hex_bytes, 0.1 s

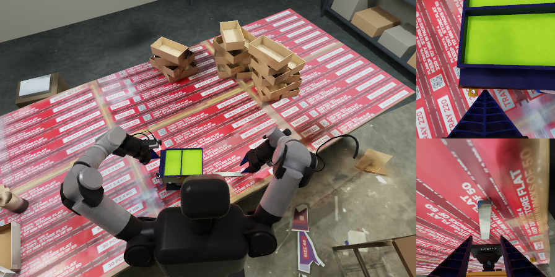R 148 1149 564, -48 87 -5, 3 -4 -100, 46. L -277 1057 588, 56 82 13, 9 10 -99, 0. Camera 1220, -2 83 55, 100 3 0

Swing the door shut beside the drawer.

8008008008008008008E48067FE806800800800FFF
